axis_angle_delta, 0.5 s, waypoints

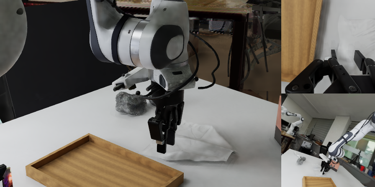R 549 211 30, -2 -1 -100, 93 36 -2, 41. Camera -115 -493 578, 59 71 -40, 77 -64 0

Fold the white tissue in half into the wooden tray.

position: 0.3 0.0 -2.3; rotation: 0.67 -0.46 0.58 0.8; gripper: 4.1
